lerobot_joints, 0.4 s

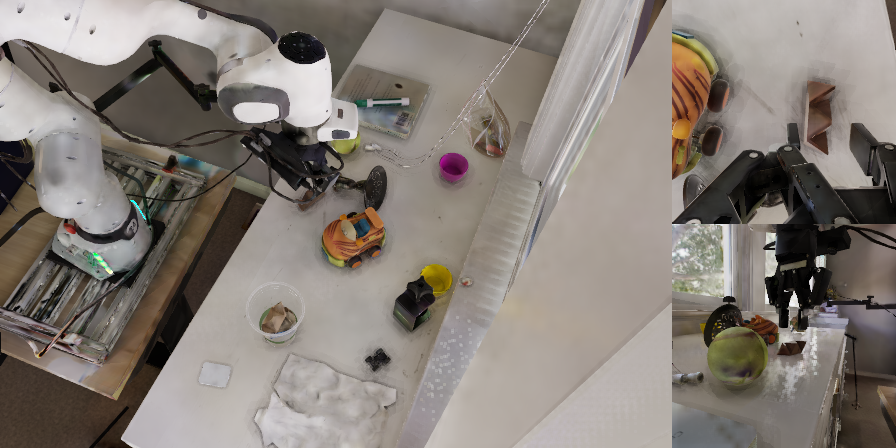R joints 32 -19 -12 -144 -5 126 -40, 402 149 58, 0 0 -100, -90 43 0, 43. Camera 679 -485 1009, -18 50 -85, 94 33 0
{"j1.pos": 32.5, "j2.pos": -19.0, "j3.pos": -11.8, "j4.pos": -143.9, "j5.pos": -5.2, "j6.pos": 126.0, "j7.pos": -39.7, "grip.pos": 49}

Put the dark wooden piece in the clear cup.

{"j1.pos": 32.3, "j2.pos": -15.4, "j3.pos": -11.9, "j4.pos": -147.0, "j5.pos": -4.8, "j6.pos": 132.5, "j7.pos": -37.8, "grip.pos": 49}
